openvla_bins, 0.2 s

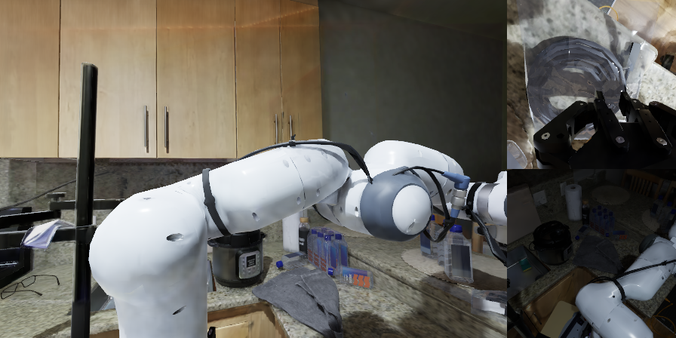R 652 352 488, 2 100 -4, -73 -1 -68, 25. Camera 480, -2 -100 4

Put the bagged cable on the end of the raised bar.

127 128 128 129 128 129 17
